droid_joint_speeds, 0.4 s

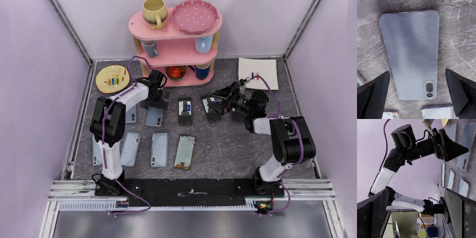R joints 6 94 33 60 -53 88, 336 -110 198, 51 86 0, -1 0 -100, 85. L joints -22 116 83 -39 -6 -13, 391 155 38, 32 -3 -95, -14 -99 -2, 85. Camera -166 -2 989, 46 4 -89, 0 -100 -4

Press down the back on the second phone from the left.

[0.00, 0.00, 0.00, 0.00, 0.00, 0.00, 0.00, -0.01, 0.04, 0.03, -0.01, 0.01, 0.00, 0.45]
